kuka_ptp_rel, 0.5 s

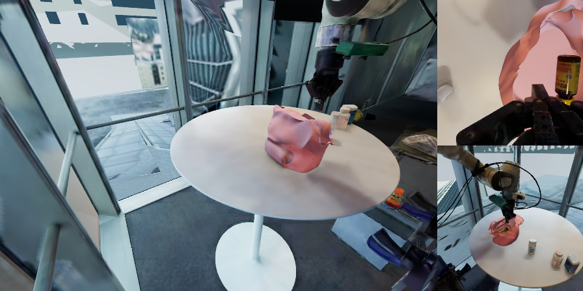R joints 21 18 -23 -114 12 125 3, 578 5 189, -8 8 -99, 21 98 6, 1. Camera 270 570 382, 74 -44 -51, -52 -85 -4

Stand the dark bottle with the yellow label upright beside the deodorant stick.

PTP_REL {A1 -2.94, A2 7.87, A3 4.73, A4 -0.89, A5 7.61, A6 9.35, A7 -4.22}
GRIP(34.1)
